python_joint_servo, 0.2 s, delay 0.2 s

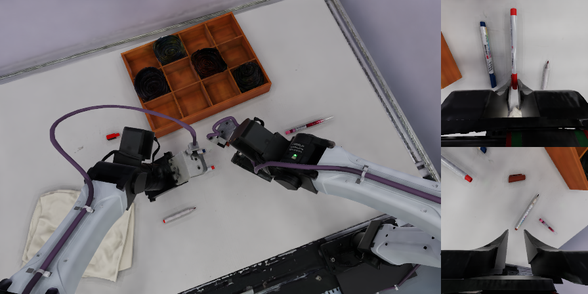R joints 37 90 58 -38 13 -9, 273 -150 81, 40 4 -91, 64 -73 25, 38. L joints -30 108 68 -37 23 57, 302 90 33, 0 -45 -89, -100 -1 1, 13. Camera 152 4 755, 26 -9 -96, -34 -94 0
right.servo_j([0.640, 1.565, 1.012, -0.659, 0.219, -0.152])
right.gripper.move(0.038)
left.servo_j([-0.516, 1.880, 1.192, -0.640, 0.393, 0.998])
left.gripper.move(0.013)

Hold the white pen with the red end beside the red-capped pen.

right.servo_j([0.476, 1.713, 1.140, -0.741, 0.133, 0.082])
left.servo_j([-0.524, 1.909, 1.181, -0.637, 0.341, 1.002])
left.gripper.move(0.000)
